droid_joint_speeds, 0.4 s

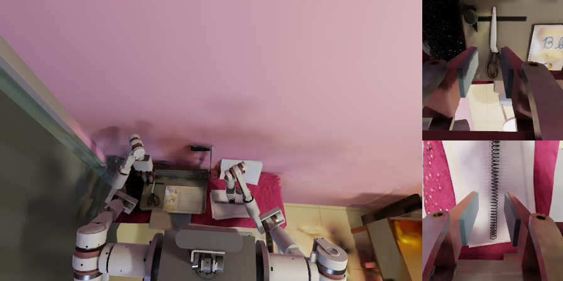R joints 132 -104 -117 -97 2 145 122, 330 -109 117, 0 -15 -99, -100 2 0, 28. L joints -120 -79 117 -122 -51 147 -60, 382 341 172, -20 0 -98, -1 -100 0, 24. Camera -17 -2 1323, 49 2 -87, 6 -100 1

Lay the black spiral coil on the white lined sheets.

[0.11, 0.00, -0.01, 0.02, 0.14, 0.08, 0.11, 0.63, 0.00, 0.00, 0.00, 0.00, 0.00, 0.00, 0.00, 0.67]
